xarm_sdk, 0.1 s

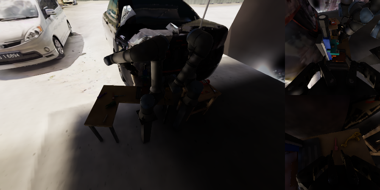R 311 -49 567, 41 -28 -87, -56 -83 0, 30. L 427 190 786, -22 -68 -70, -95 32 -1, 72. Camera -509 482 1448, 66 -24 -71, -35 -94 0
right.set_servo_cartesian([310.8, -49.3, 567.5, -179.8, -29.8, -34.2])
right.set_gripper_position(286)
left.set_servo_cartesian([427.4, 190.2, 786.3, -179.4, -45.6, -109.2])
left.set_gripper_position(697)

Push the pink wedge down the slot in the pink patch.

right.set_servo_cartesian([329.3, -59.7, 530.9, -179.9, -29.9, -34.2])
right.set_gripper_position(289)
left.set_servo_cartesian([427.4, 190.0, 786.3, -179.3, -45.6, -109.2])
left.set_gripper_position(698)
